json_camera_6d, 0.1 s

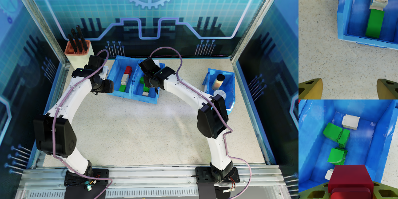R 18 -99 938, -7 -10 99, 99 -8 7, 31. L -229 -56 900, 1 12 99, 100 4 -1, 54. Camera 918, 1 -51 -86
{"right": {"position": [0.018, -0.099, 0.938], "rotation": [-0.071, -0.992, -0.104, 0.995, -0.078, 0.067], "gripper": 0.031}, "left": {"position": [-0.229, -0.056, 0.900], "rotation": [0.045, -0.992, 0.115, 0.999, 0.044, -0.010], "gripper": 0.054}}

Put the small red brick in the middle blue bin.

{"right": {"position": [0.017, -0.133, 0.965], "rotation": [0.045, -0.986, -0.163, 0.999, 0.047, -0.007], "gripper": 0.000}, "left": {"position": [-0.251, -0.035, 0.876], "rotation": [0.014, -0.995, 0.101, 1.000, 0.014, -0.007], "gripper": 0.054}}
